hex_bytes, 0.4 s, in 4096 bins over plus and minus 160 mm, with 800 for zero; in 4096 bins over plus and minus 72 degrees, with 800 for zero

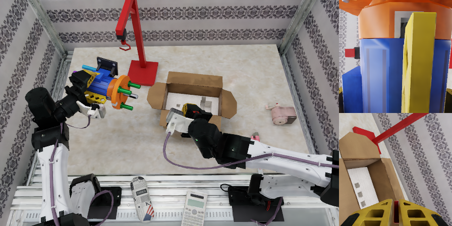R 43 678 401, -33 27 90, 40 -83 39, 5. L -252 626 458, 58 14 80, -6 99 -13, 86. Camera 956, -2 87 49, 100 2 0

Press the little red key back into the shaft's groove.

A3771F7E57F5858763FFF800800800800800800822
